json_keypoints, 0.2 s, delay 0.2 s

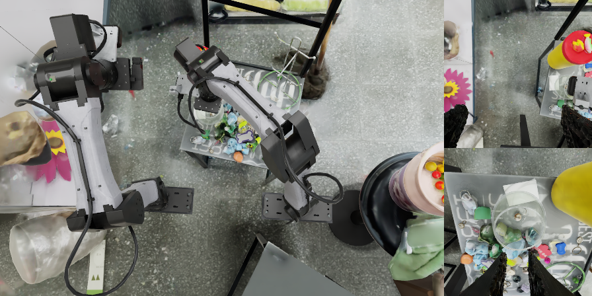R 279 62 132, 3 5 -100, 99 -15 3, 24. L 273 261 318, 46 2 -89, 3 -100 -1, 94. Camera -30 -17 982, 20 4 -98, 6 -100 -3
{"right": {"points": [274.3, 56.1, 251.7, 256.9, 65.7, 131.3, 300.1, 59.1, 132.5]}, "left": {"points": [217.6, 258.1, 424.4, 275.1, 203.6, 317.8, 271.5, 317.6, 318.5]}}

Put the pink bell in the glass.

{"right": {"points": [267.5, 5.4, 244.4, 257.2, 33.4, 126.3, 294.5, 12.8, 125.8]}, "left": {"points": [217.6, 258.1, 424.5, 275.1, 203.6, 317.9, 271.4, 317.5, 318.6]}}
